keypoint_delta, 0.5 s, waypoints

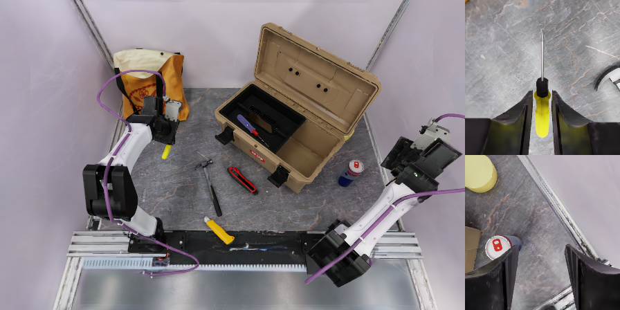R 490 705 358, 43 59 69, 85 1 -53, 56. L -262 829 534, 12 86 50, 94 5 -32, 18. Camera 954, -2 87 49, 100 3 0

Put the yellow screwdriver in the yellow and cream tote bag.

R500500500496500503504500498 L489423546483446573507448555
